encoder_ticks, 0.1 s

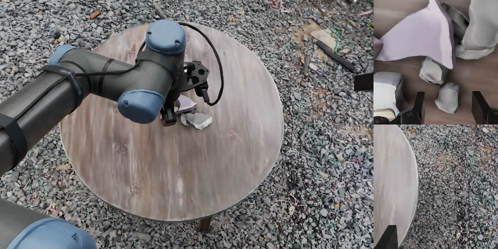R joints -71 -54 -112 -77 82 16, 374 -383 855, 47 1 -88, 0 -100 -1, 88. L joints -110 -105 -104 -61 90 57, 470 13 563, 0 -1 -100, -98 -21 0, 44. Camera 15 18 1409, 45 -6 -89, -3 -100 6
1237,1434,771,1176,2978,2230,88,791,857,862,1356,3071,2692,44

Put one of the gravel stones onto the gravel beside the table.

1237,1434,771,1176,2978,2230,88,790,851,855,1368,3071,2691,4
